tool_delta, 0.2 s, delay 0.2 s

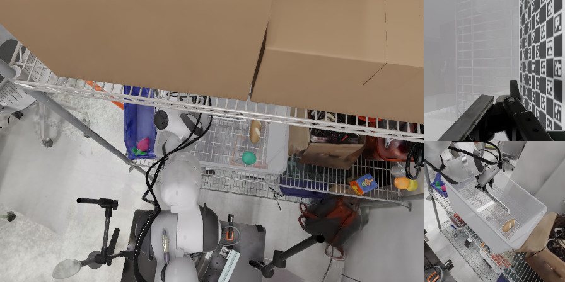R -49 1170 495, 38 81 44, -12 51 -85, 43. Camera 1328, 0 96 29, 100 0 0

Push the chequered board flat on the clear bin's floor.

R496520514489477497538
